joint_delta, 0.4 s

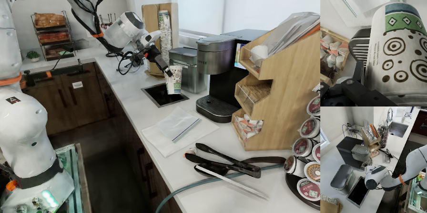R joints 31 11 1 -116 -50 116 74, 570 173 170, 35 -57 -74, 37 81 -46, 82. Camera 194 -549 479, 34 80 -49, 90 -43 -8

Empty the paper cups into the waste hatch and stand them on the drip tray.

R560633511658412353372499
